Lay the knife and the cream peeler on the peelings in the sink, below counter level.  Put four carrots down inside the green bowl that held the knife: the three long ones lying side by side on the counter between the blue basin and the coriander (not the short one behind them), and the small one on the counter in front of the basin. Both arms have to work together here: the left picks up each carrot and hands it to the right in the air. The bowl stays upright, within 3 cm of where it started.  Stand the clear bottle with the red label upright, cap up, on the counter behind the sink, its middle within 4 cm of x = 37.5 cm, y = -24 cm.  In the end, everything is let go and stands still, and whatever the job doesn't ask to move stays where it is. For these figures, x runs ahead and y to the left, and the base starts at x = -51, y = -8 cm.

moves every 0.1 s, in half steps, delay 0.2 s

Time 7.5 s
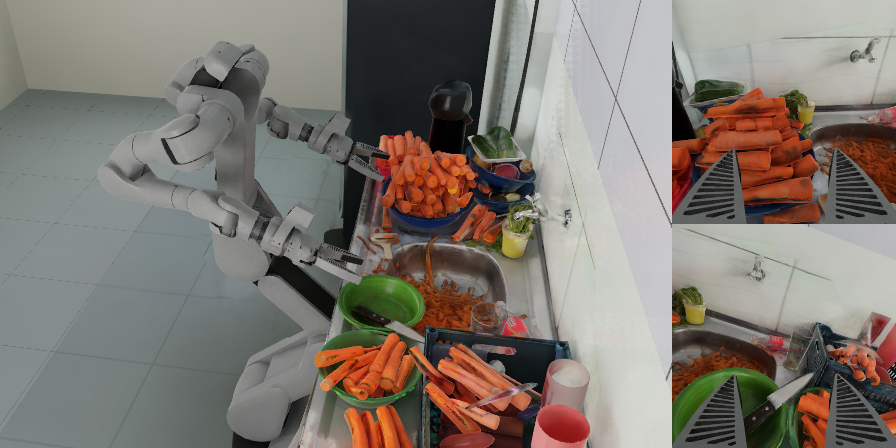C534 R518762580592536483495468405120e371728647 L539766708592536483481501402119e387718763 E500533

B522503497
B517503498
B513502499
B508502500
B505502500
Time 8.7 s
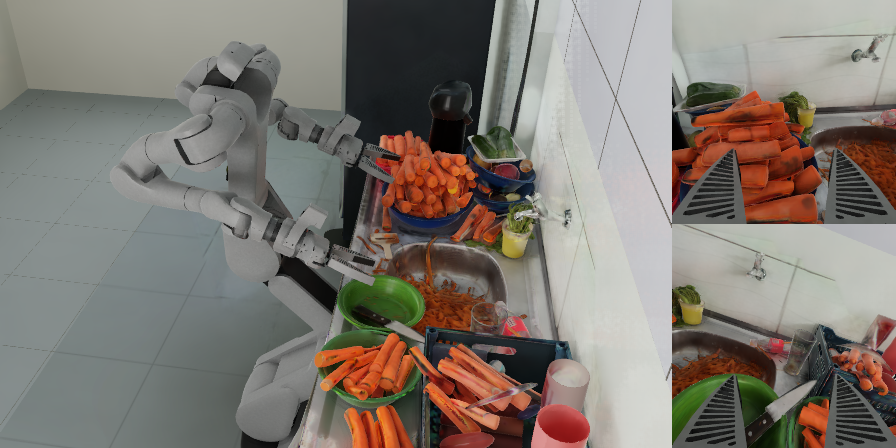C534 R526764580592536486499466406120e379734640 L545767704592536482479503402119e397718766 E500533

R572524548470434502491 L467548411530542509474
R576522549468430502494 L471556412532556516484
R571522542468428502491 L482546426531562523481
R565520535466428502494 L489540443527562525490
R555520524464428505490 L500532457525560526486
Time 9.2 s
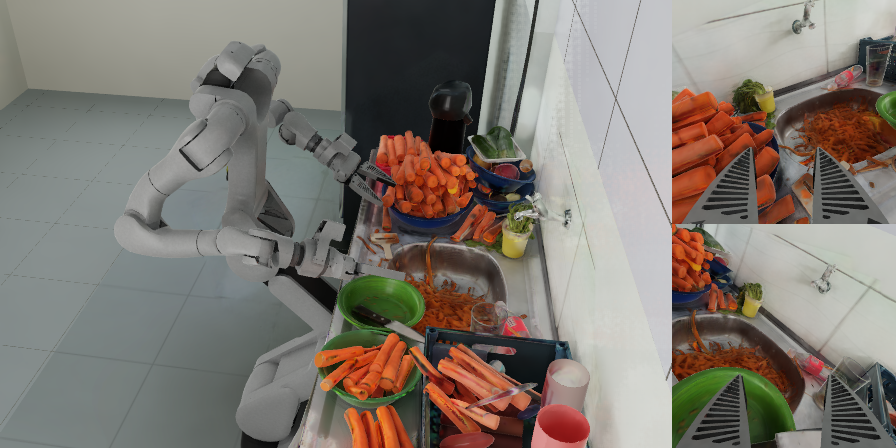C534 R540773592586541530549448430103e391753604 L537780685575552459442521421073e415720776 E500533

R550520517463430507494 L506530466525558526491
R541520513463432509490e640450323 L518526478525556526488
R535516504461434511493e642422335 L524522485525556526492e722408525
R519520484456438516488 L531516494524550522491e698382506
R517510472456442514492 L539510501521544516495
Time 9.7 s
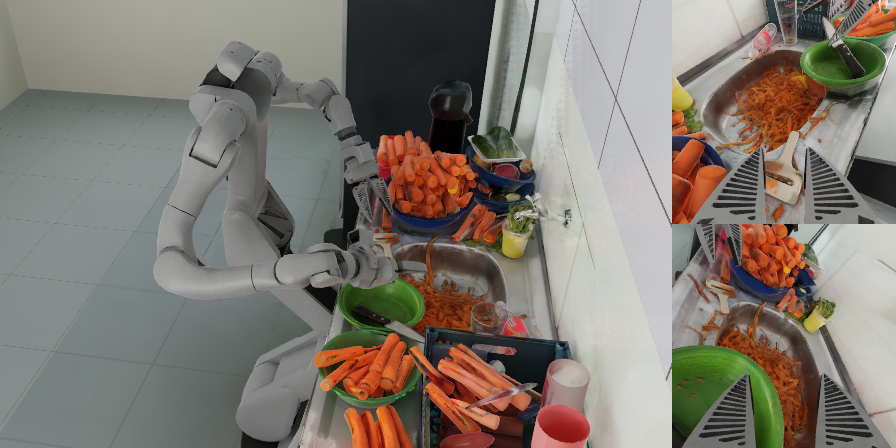C534 R548782601551561561582443488085e422752564 L532790674527577442406507466050e455719785 E500533

R508500464456446516487e636384411 L543494504514530508495
R500492457454450517491e622352412 L548482505508518500500
R477488423447456520486e599322418 L543478502503508495500e526514489
R456482408442458525491e591302434 L526482499e503528495
R436476396440466528488e571294446 L504496497
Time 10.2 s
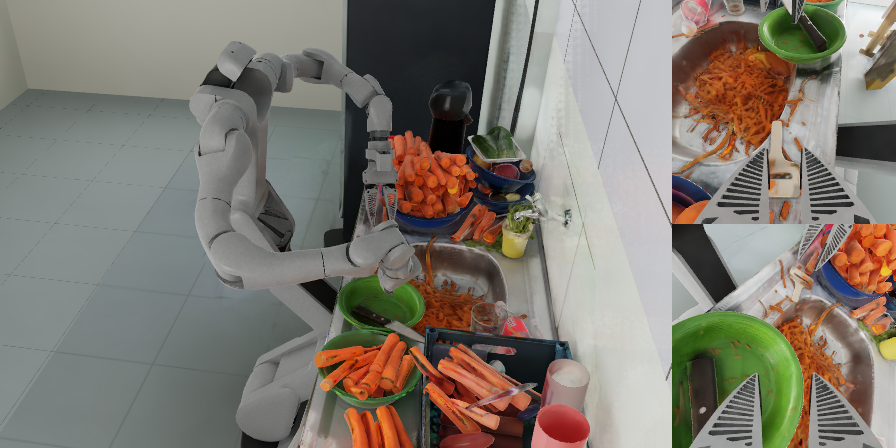C534 R542791600510585552583465543061e450730544 L537793674504585447400500491042e484704783 E500533

R417472381435470531493e559282456
R419466381442478525494e540298466
R425464380447484522500e523318473
R445460392458492514500e508352480 Le496516499
R470458414469496506500e499390486 Le496516499
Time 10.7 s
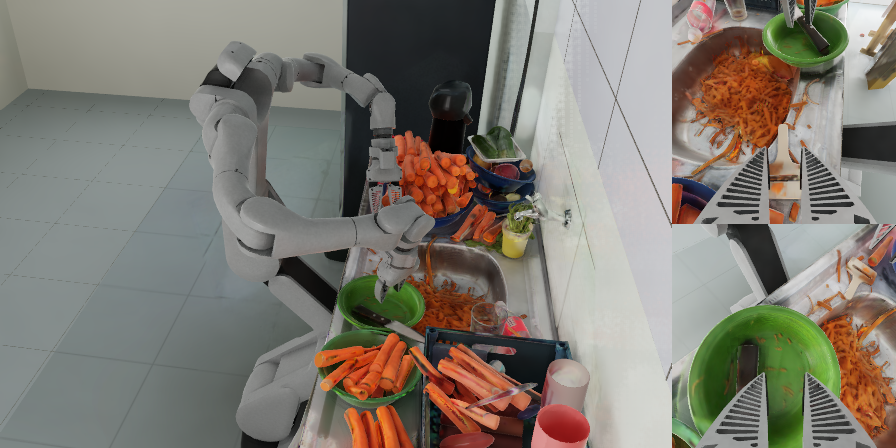C534 R531793593488595530577490564046e461708538 L537792673504584446400499491042e484707783 E500533

R496458444482500499500e497428493 L495500497
R527462481494502491500
R511490496
hold
hold
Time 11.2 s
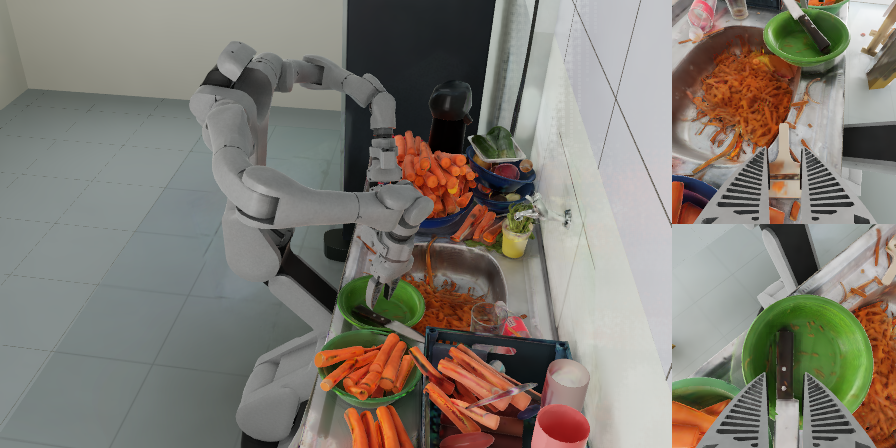C534 R527788583485597517576500565046e462693536 L537792674504584447400500491042e484708783 E500533

hold
hold
hold
hold
hold
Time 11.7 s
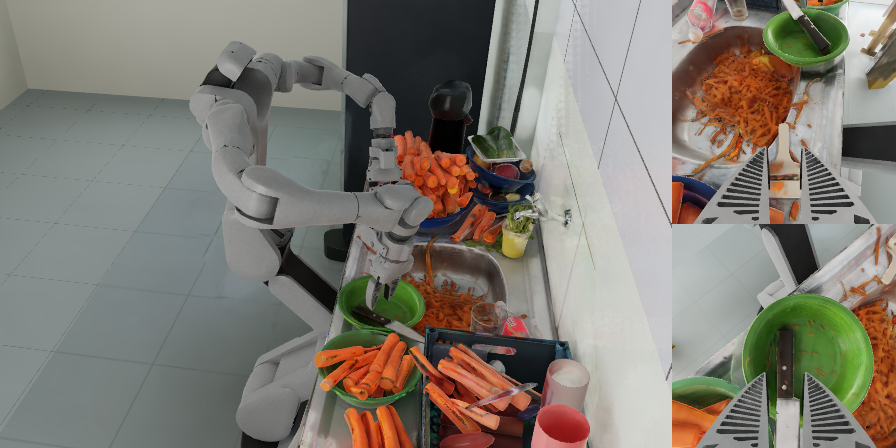C534 R527788582485598517576500565046e462694536 L537792674504584447400500491042e485710782 E500533

R500510502 L501506494
R498520502 L502514489502500500500
R493544505501502504500 L506528478
R490564510e515500505 L512538467504500497500
R489562508e513496504 L513542463
R503540507 L517538462
R501530506 L513536471
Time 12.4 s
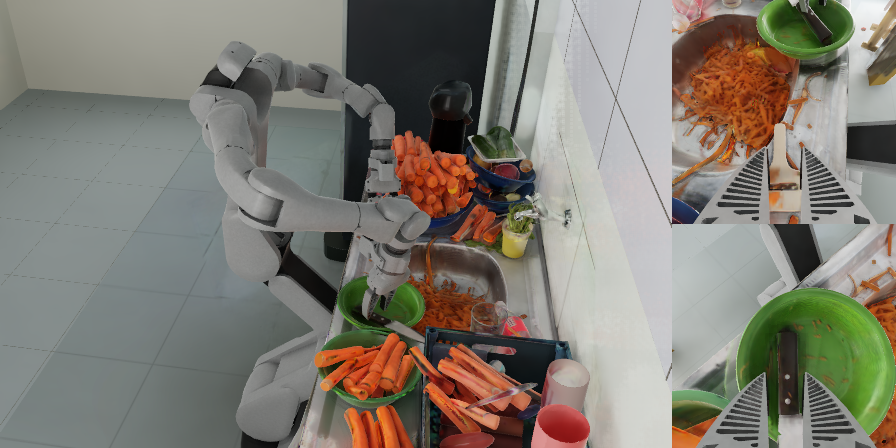C534 R525800584484597518577501564046e463695536 L536801668504586449400500492042e489715779 E500533

R494524503 L510530476
R496512501 L509520482
R498506500e508480500 L506512487
R500502500500502500460e509474502 L505506493
R514486499499500496460 L504502497
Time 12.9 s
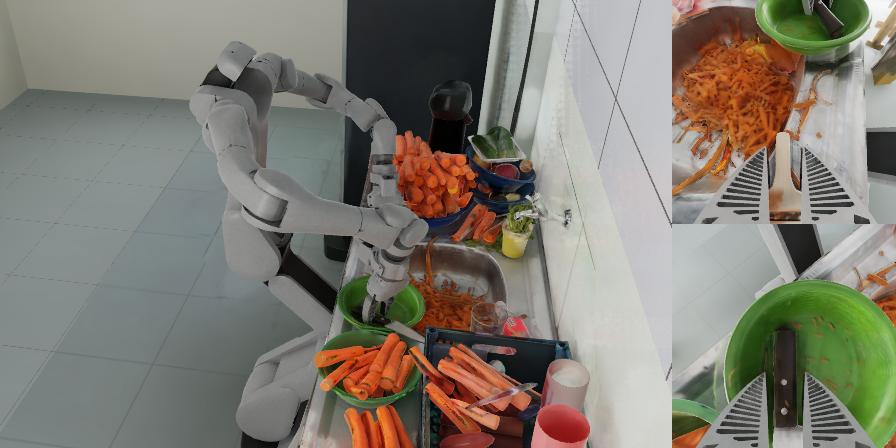C534 R523806585483597517577502564046e465694536 L538809663504586449400500491042e493721774 E500533

R510490500500500498470 L504500499500500500460
R502496502500500500470 L504498499500500500460
R500490502500500502470 L504498499500500500477
R500484502e506478501 L502500502500500500478e507488503
R502466502e500468500 L500490500500500500478e509484502
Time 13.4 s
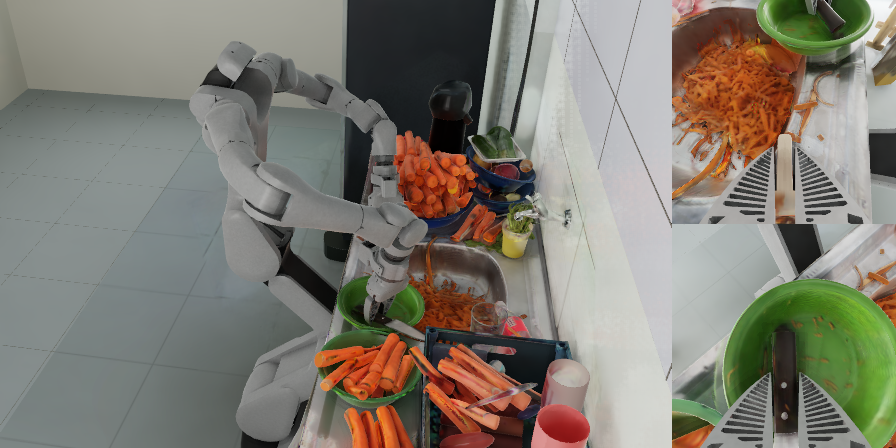C534 R525803584484597517577501564032e465691536 L538808663505586449400500491023e494721774 E500533

R511444502 L504476501
R528430517499510494490 L512454479500508500490
R544424530497522493490 L521436457500516500490
R583440550492542489490 L555454423499526496490
R608464565489554486490e564456527 L572486397499536496490
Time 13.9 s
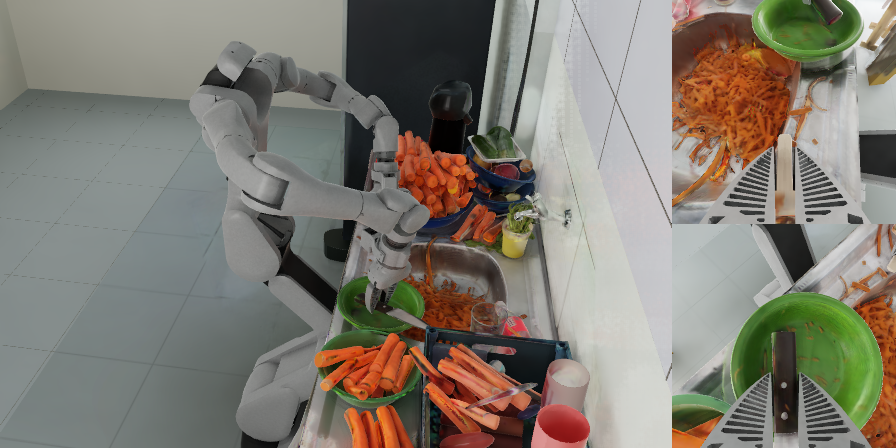C534 R529791587487598517582500557032e468684537 L538802659500586449400498497023e500719769 E500533

R601482562490552488490e574462537 L578508394497534494490
R590484554490544488490 L571524401495528495490
R560492540493530493490 L545550426495520497490
R531498527493518497490 L534564445498512498490
R515500514498508498490 L520574466500506500490
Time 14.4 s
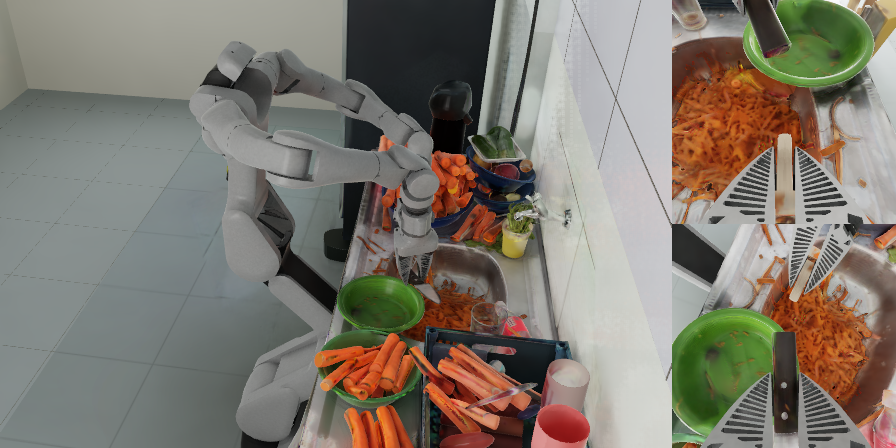C534 R552785601504599512598494519032e479677543 L551810638488586450403500523023e518720751 E500533

R503500507 L514572475
R499500506 L507564482e505514471
R499500506 L502556487e504510477
R499500506 L506530491
R501498506 L503518493
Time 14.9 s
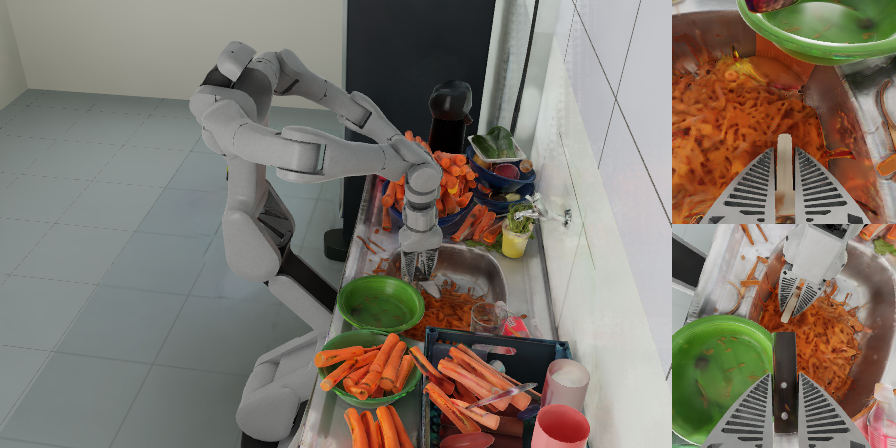C534 R554785602505599510599493516032e482677545 L555827633487586451403500525023e521725740 E500533

R501498504 L501510496
L500504498
hold
hold
L500500502498502500520
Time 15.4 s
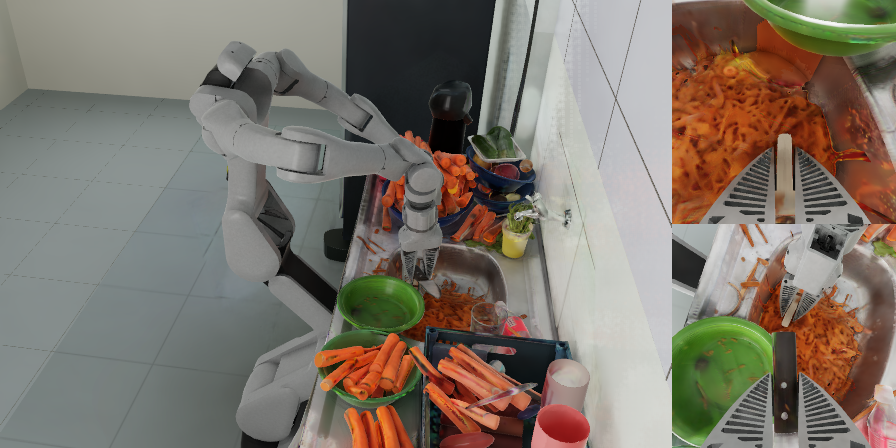C534 R554785603505599510599493516032e483677546 L555829632487586451403500525023e522725739 E500533

L500500502500502500520
R510504508502504502490 L501488506500500500518
R522508518506508501490 L501476508
R545518536512518500490 L505446515
R565526553516526501490 L506424521
R579536561521530502490 L502408532500492498500
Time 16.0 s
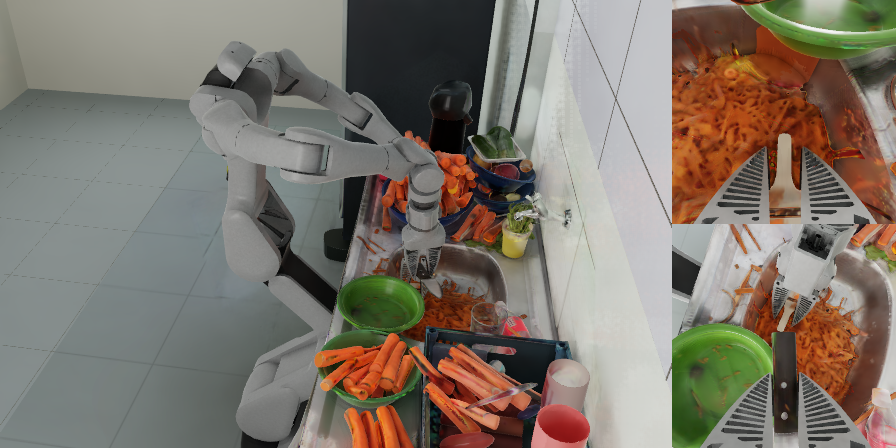C534 R559786608506599516599492509032e486680548 L555825633487586450403500526041e521723743 E500533

R584542568523532504490 L492404544497486496500
R580548566523532504490e543578547 L467422563497474493500
R577550565521532504490e538584550 L445442577496462489500
R561568556519530505490 L411476592496452489500
R554576551517526505490 L393504600496446491500
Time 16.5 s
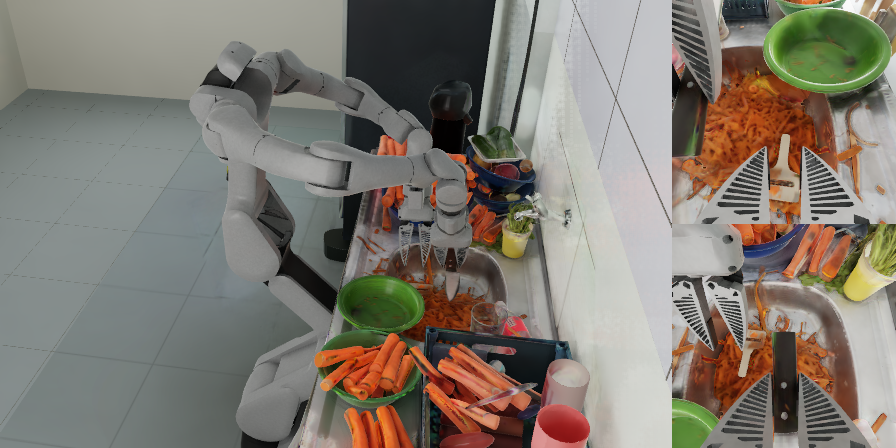C534 R582792626512593534598494480032e497694558 L553800643503583445401508507041e510719760 E500533

R542582541513520504490 L376528609495446493500
R535584534511514502490 L373530613491446494500e271518590
R521584527507510503490 L376528629485446495496e231464593
R514582520504506501490 L377522649480444493500e186420585
R509580517504504501490 L388516674476448492500e161372568
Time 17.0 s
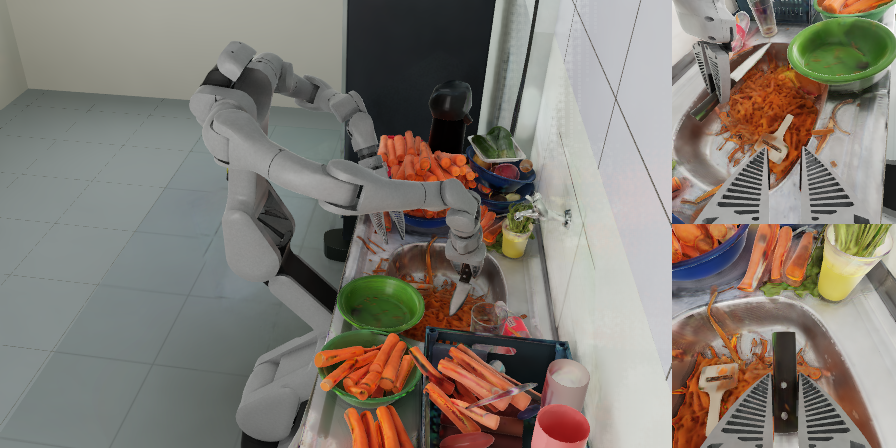C534 R594810635517589542593499463032e501711571 L540798662533577445407518469040e476724779 E500533

R508578511504504499490e494562546 L398512704472448491500e141344539
R503566507e494554542 L412512738470456491500e150332509
R495562505 L420516769470462493500e177338481
R499540504500502502490 L431524794475474495500e239366466
R499524506 L438530788477486496500e322412460
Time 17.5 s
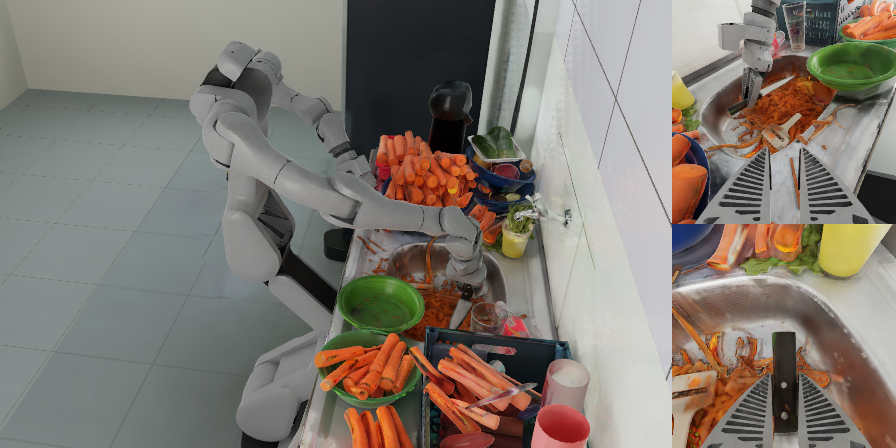C534 R596827637519588544592500461032e501723580 L534795678550561438417512445037e439719786 E500533

R500500500 L500500500500500500500 B500500500
R500500500 L500500500500500500500
L499494492
R501502496 L503500506
R501502496
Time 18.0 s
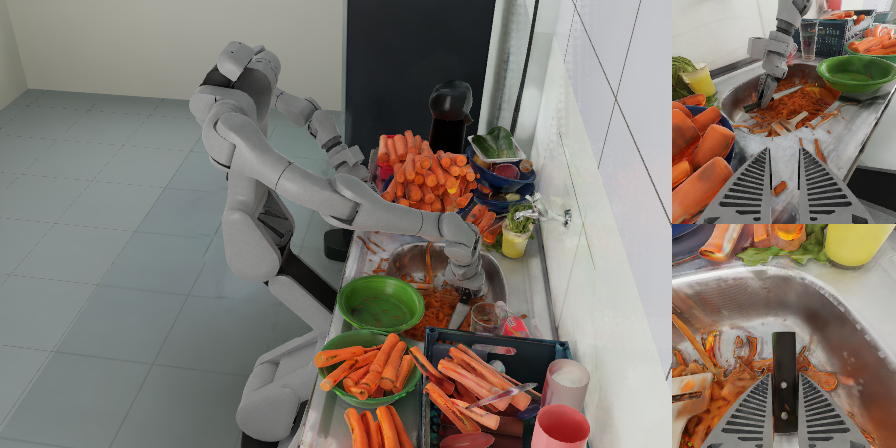C534 R596829639519588544592500460032e501725583 L531796687551557435418508443036e422712785 E500533

R501502496
R501504496 L495496495
R501504494 L486494492
R501506494 L454494502497494492500
R501508492 L426496516495486487500
R499508494 L439506564490488488500
